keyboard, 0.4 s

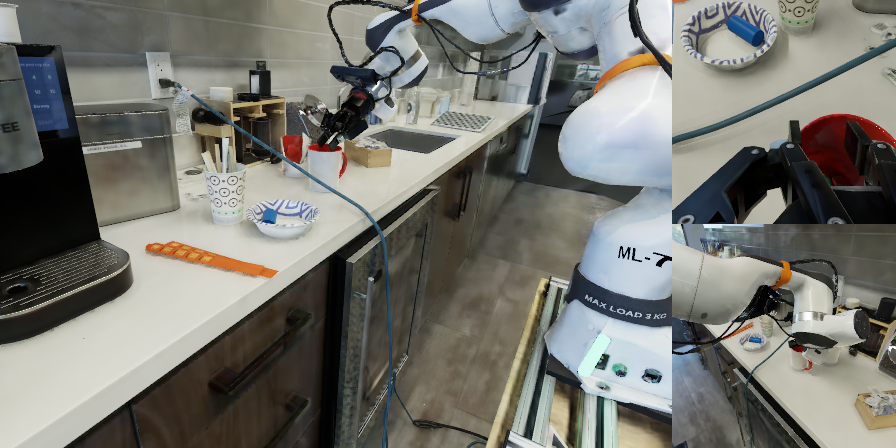R -11 207 992, -54 61 -57, -73 0 69, 37. Camera 336, 2 40 92, 100 -5 0

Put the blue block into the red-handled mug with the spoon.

> w1
